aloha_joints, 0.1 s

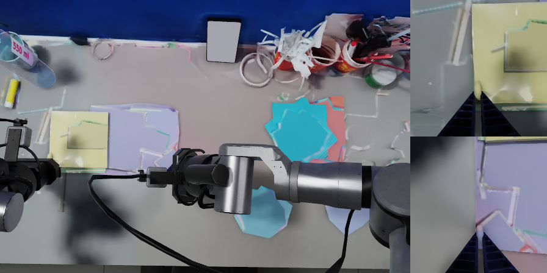R joints -68 -31 93 -94 -62 35 -96, 268 78 16, -2 54 -84, 100 3 0, 9. L joints 9 36 4 -112 33 75 82, 292 376 21, 34 1 -94, 2 -100 0, 10. Camera 286 13 852, 9 -3 -100, 2 -100 3
[0.150, 0.621, 0.078, -1.953, 0.571, 1.306, 1.430, 0.09, -1.194, -0.542, 1.622, -1.635, -1.085, 0.603, -1.675, 0.08]

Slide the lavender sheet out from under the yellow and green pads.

[0.150, 0.621, 0.078, -1.953, 0.571, 1.306, 1.430, 0.00, -1.205, -0.627, 1.640, -1.705, -1.084, 0.634, -1.674, 0.00]
